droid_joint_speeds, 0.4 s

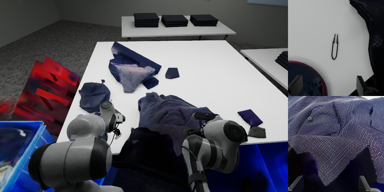R joints -5 -63 -6 -160 1 123 -10, 348 -261 395, 46 3 -89, 1 -100 -3, 90. L joints 6 -4 2 -149 3 147 40, 448 274 134, 5 3 -100, -57 -82 -5, 89. Camera -61 8 1096, 69 5 -72, 9 -100 2

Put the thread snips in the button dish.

[0.00, 0.00, 0.00, 0.00, 0.00, 0.00, 0.00, 0.00, 0.04, 0.21, -0.05, 0.04, -0.01, 0.09, 0.13, 0.00]
